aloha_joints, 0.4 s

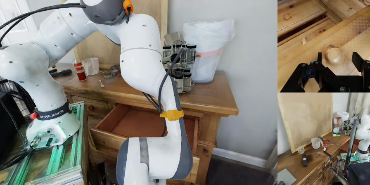R joints -14 61 -39 -121 69 95 -142, 272 -191 -178, 14 80 -59, -59 54 59, 65. Camera 201 -579 352, 26 85 -46, 94 -33 -8
[-0.250, 1.062, -0.675, -2.111, 1.212, 1.654, -2.470, 0.75]

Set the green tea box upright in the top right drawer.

[-0.033, 0.741, -0.859, -2.295, 1.097, 1.692, -2.452, 0.25]
